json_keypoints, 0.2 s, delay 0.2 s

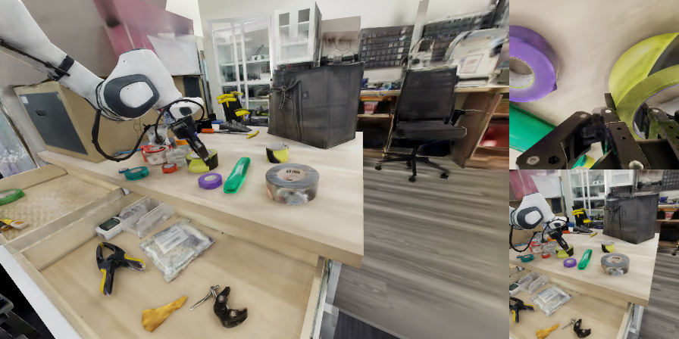R 714 -181 37, 29 -18 -94, 53 85 0, 23. Camera 269 -600 281, 79 42 -44, 43 -90 -7
{"arm": {"points": [679.1, -159.7, 149.6, 702.6, -199.3, 36.7, 725.1, -163.0, 36.8]}}

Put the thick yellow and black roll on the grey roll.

{"arm": {"points": [677.3, -158.5, 191.5, 706.0, -188.8, 78.5, 716.6, -171.8, 78.4]}}
